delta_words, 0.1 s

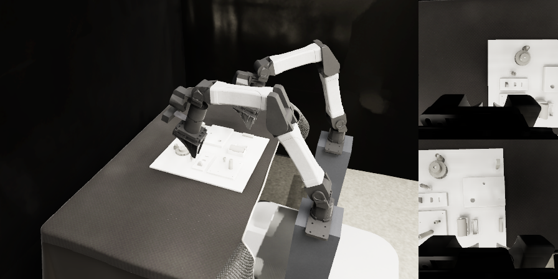R 176 714 1249, -27 95 15, 43 -2 90, 43. L -46 693 1006, -28 95 13, 40 -1 92, 26. Camera 819, 0 53 85, 100 0 0

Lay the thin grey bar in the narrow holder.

R right 6 down 3 away 25 ccw 1 tipleft 2 open 1 L right 0 tipaway 0 open 1
